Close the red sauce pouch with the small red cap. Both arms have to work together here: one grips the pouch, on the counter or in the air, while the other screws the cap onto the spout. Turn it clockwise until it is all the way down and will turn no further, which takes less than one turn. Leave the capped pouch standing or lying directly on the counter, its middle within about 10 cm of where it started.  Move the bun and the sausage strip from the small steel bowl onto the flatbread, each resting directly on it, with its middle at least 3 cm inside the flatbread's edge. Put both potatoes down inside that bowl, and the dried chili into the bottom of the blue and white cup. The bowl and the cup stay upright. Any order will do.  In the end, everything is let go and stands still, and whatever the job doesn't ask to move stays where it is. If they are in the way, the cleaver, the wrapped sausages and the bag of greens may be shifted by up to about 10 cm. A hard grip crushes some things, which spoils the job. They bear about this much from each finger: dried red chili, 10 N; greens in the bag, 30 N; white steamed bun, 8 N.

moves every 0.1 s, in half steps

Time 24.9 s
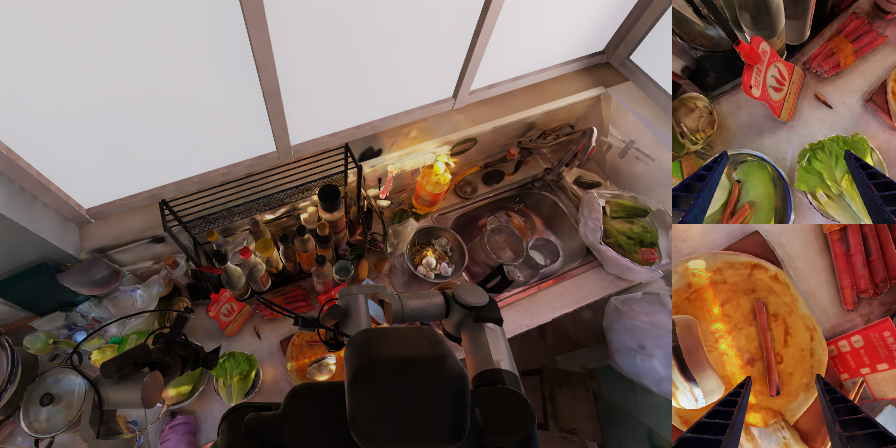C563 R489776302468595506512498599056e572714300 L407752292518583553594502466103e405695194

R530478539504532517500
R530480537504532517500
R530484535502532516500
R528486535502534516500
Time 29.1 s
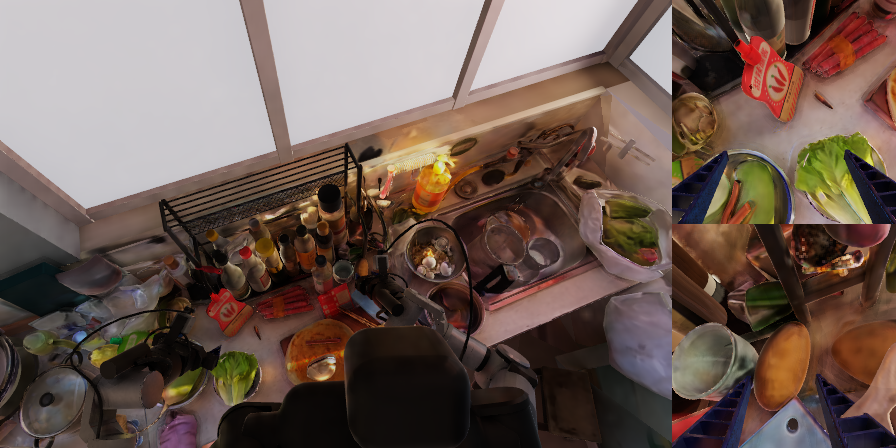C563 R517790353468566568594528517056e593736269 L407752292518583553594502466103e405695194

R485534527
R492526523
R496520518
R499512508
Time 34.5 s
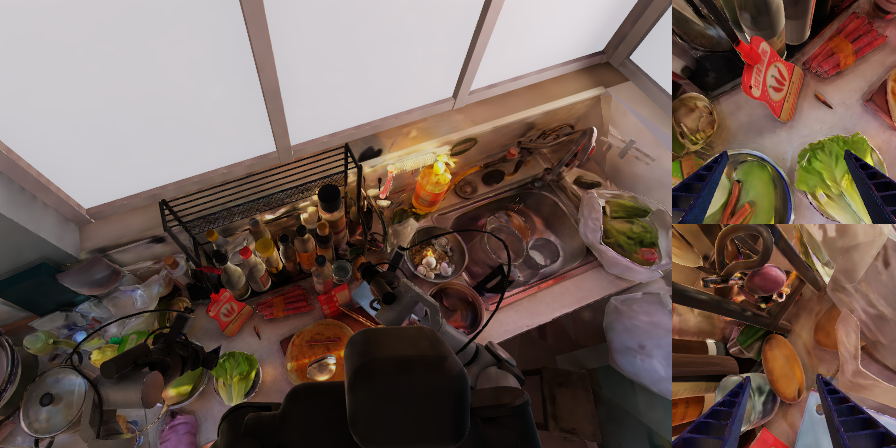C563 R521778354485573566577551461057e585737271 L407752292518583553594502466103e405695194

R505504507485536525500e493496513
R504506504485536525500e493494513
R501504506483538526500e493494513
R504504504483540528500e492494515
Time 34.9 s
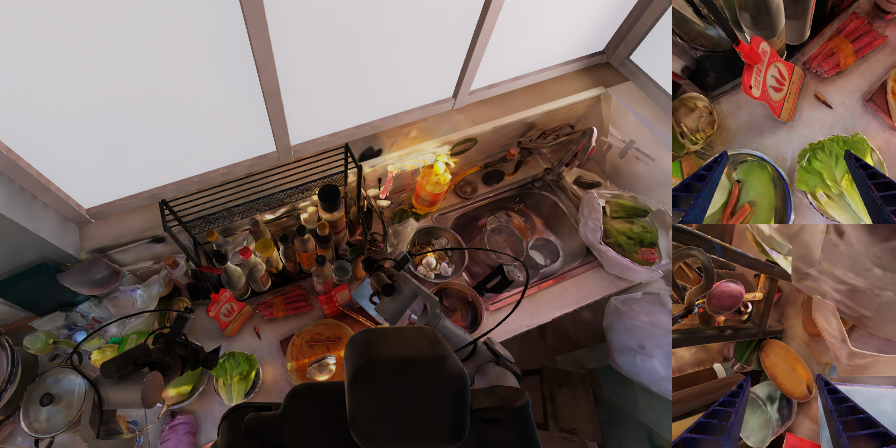C563 R522779355488578561552558437057e584737274 L407752292518583553594502466103e405695194

R503502506483542528500e493494513
R504504504483544528500e490494515
R500500504483546528500e490494515
R500502502481546528500e490494515
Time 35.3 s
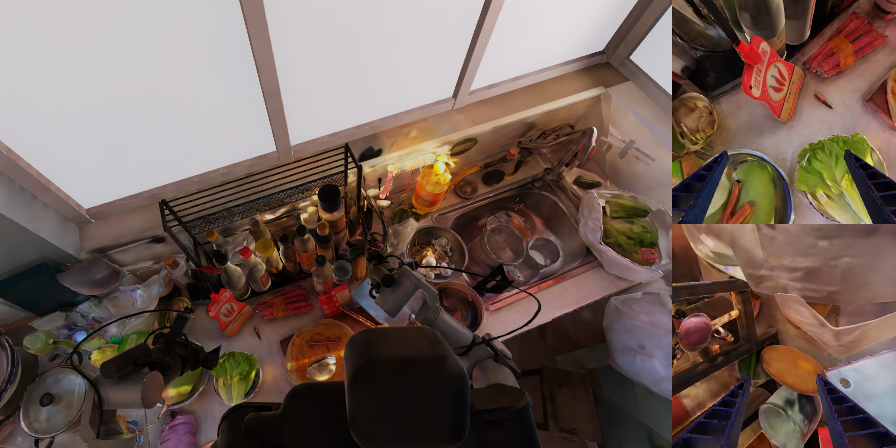C563 R522780355489583554515555418057e583735276 L407752292518583553594502466103e405695194

R500500502481546528500e490492515
R500500502481546526500e490492515
R498498502481548526500e490492515
R498498502481548526500e490492515
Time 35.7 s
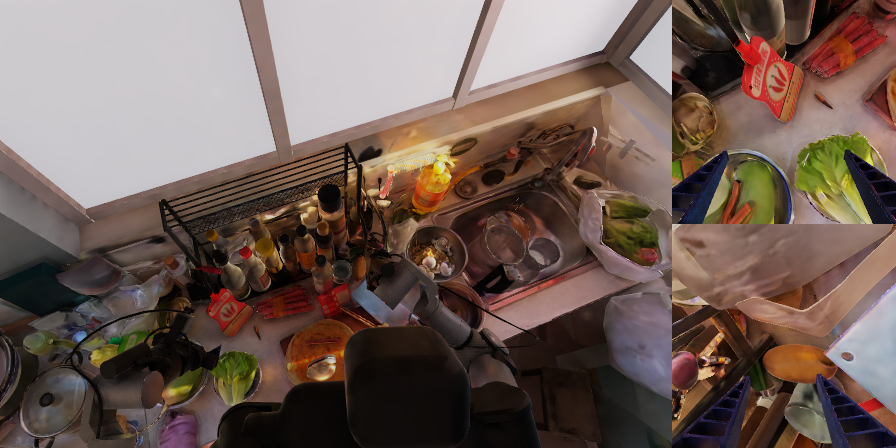C563 R522780355490588547480544413057e581734279 L407752292518583553594502466103e405695194

R498498502481548526500e493492513
R498498500481548526500e491492513
R496496500481548524500e491492513
R496496500482548522500e491492513
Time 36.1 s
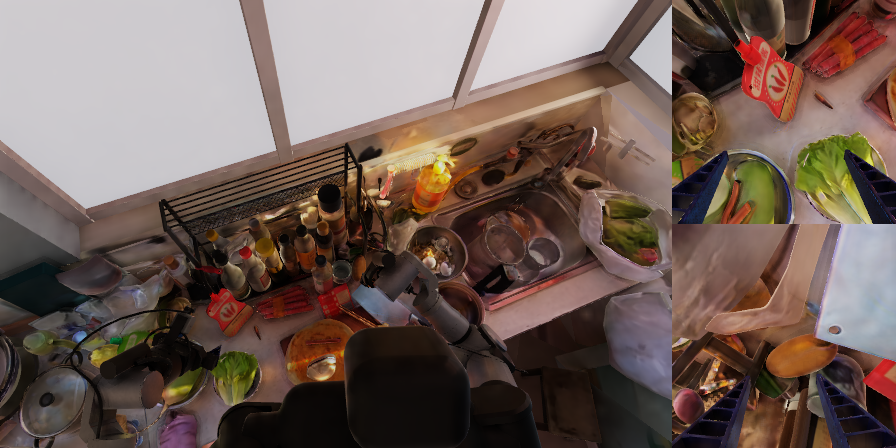C563 R521780355487592538439523424057e579733282 L407752292518583553594502466103e405695194

R494496499482546522500e491492513
R496496498482544520500e493492513
R496496498482544520500e493492513
R494494497482542518500e491492511
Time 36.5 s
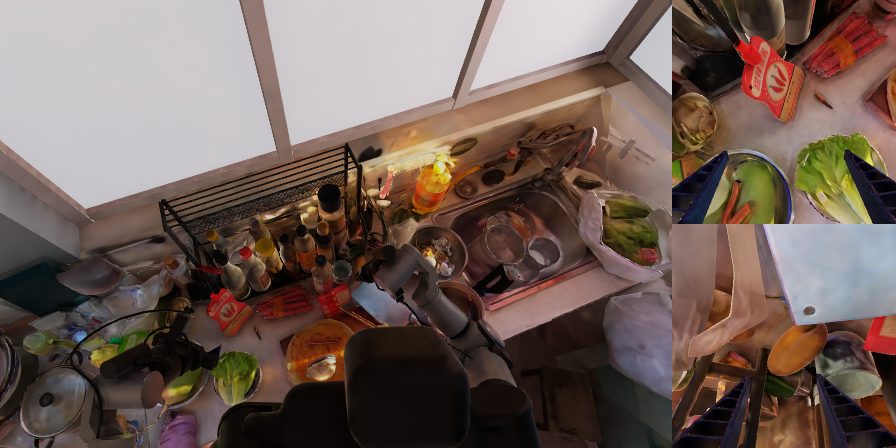C563 R520779354484594531418505444057e578731284 L407752292518583553594502466103e405695194

R494494497482542516500e491492511
R494494497484540516500e491492511
R494494497484536514500e493494509
R494494495485534512500e493494509
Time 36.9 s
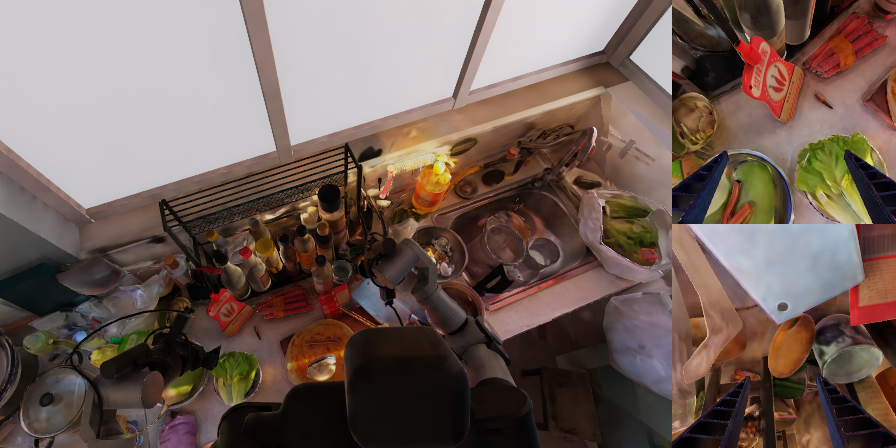C563 R519779353481595524405489470057e576730286 L407752292518583553594502466103e405695194

R494492497487532513500e493494509
R496494498487530511500e495494508
R496496498487528509500e493494507
R494496497489524507500e495494508
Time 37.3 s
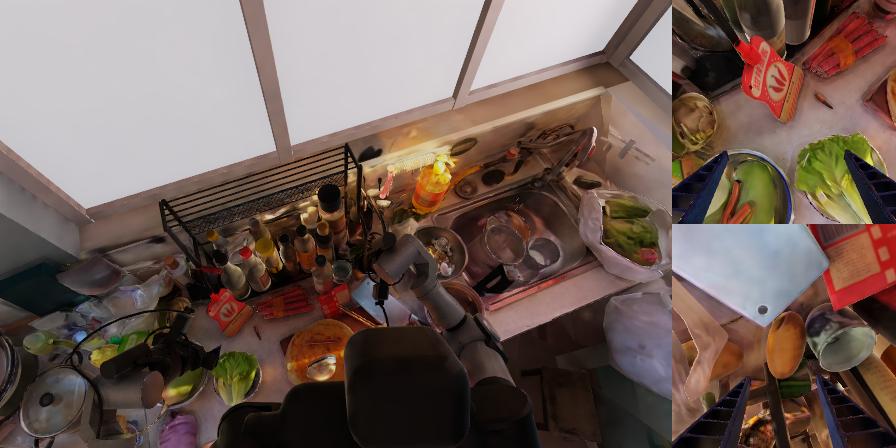C563 R518777353478596519402478495057e575729288 L407752292518583553594502466103e405695194

R496496496491520507500e497496506
R498496496491516505500e498498504
R500496498494514503500e498498504
R496496500496510504500e498498504
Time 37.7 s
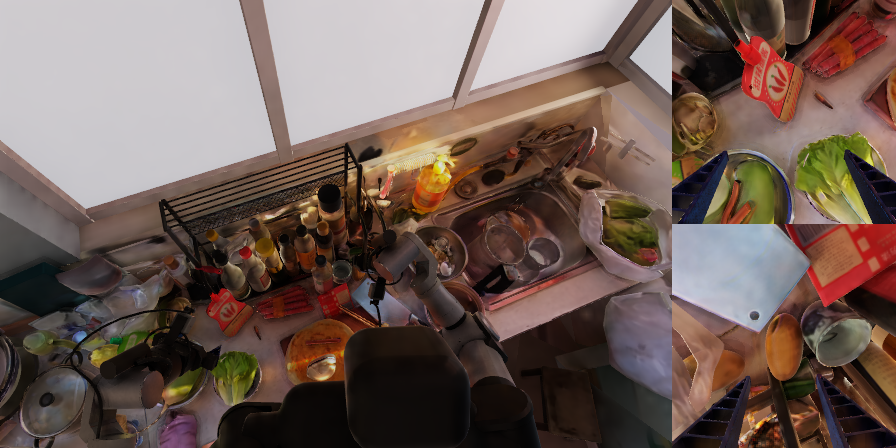C563 R518777352477596517403475507057e575728288 L407752292518583553594502466103e405695194

R498498500498506502500e498498502
R500500500e498500502
hold
hold
hold
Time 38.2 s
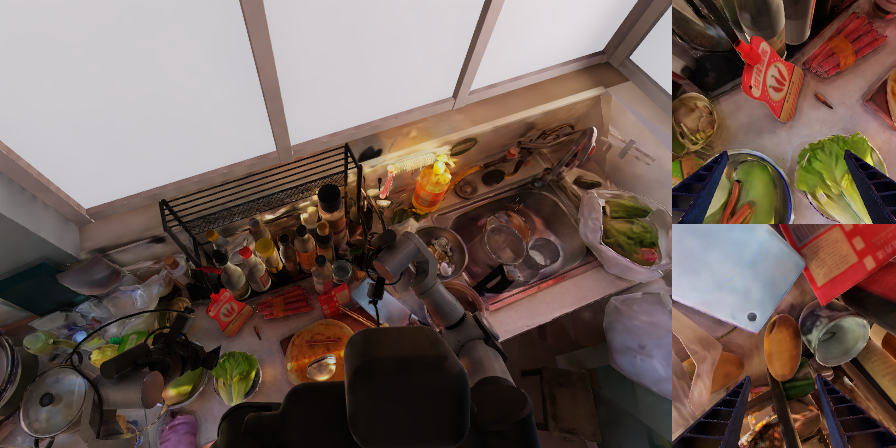C563 R518777352476596517404474509057e574728289 L407752292518583553594502466103e405695194

hold
R497508508490508499500
R496516516482514500500
R495522524476520499500
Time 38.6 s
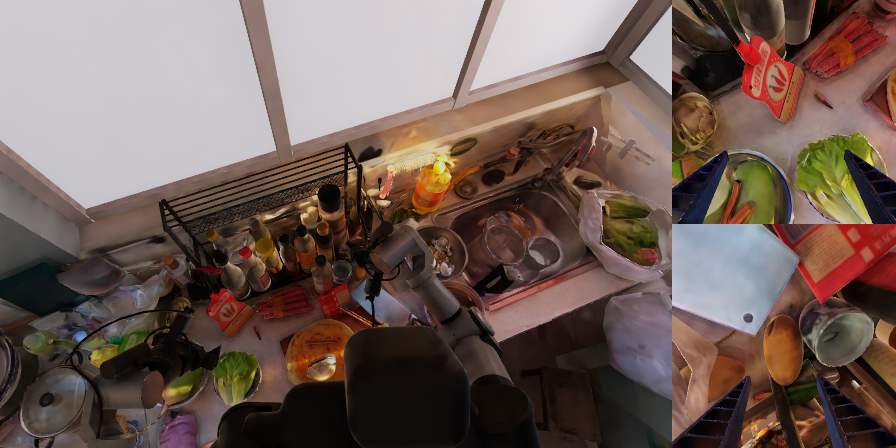C563 R517779354477597510405476518057e570725292 L407752292518583553594502466103e405695194

R497528526472522499500
R494528523472522499500
R496528520474520499500
R493536511486510501500
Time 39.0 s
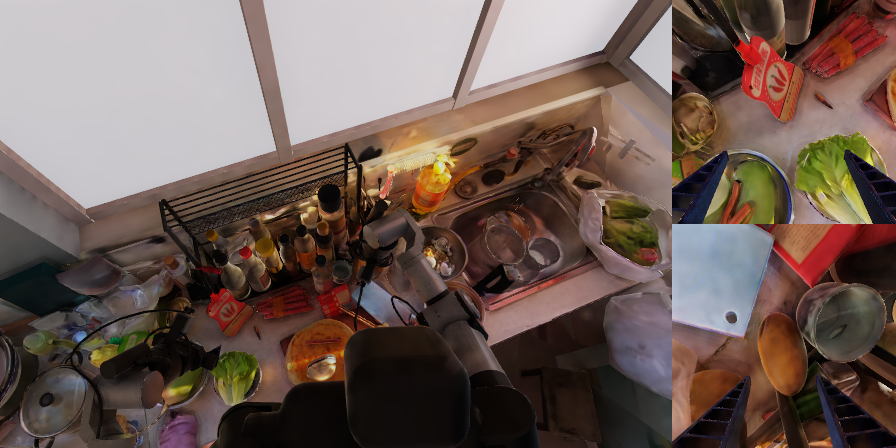C563 R516785359478597496408481535057e560715299 L407752292518583553594502466103e405695194

R495540506
R496532500
R496524500
R496522500
